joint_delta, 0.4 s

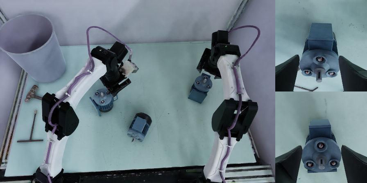R joints -4 128 124 -62 11 20, 499 -352 142, 40 -21 -89, -43 -90 3, 68. L joints -28 130 127 -78 1 23, 396 106 128, 13 -10 -99, -78 -62 -4, 67. Camera -41 -21 926, 47 0 -88, 4 -100 2

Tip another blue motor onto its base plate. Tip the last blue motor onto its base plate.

R486559567504456480499 L498507508520506502501
